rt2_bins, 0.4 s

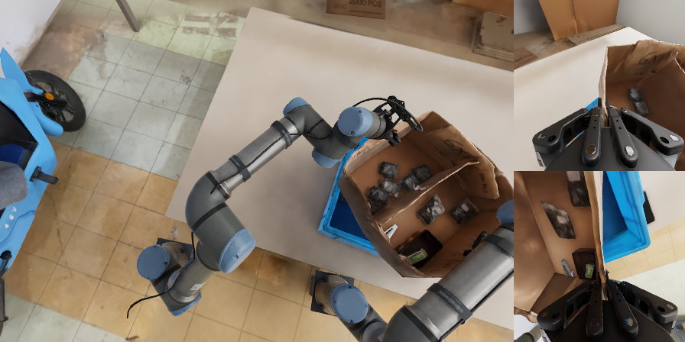R 219 -640 376, -16 33 -93, -64 -75 -15, 7. L 576 -381 395, 36 -63 -69, -79 -60 12, 8. Camera 100 -15 1248, 28 6 -96, 19 -98 -1

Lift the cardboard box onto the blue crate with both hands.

0 128 128 129 128 128 128 116 128 128 129 128 128 128 117
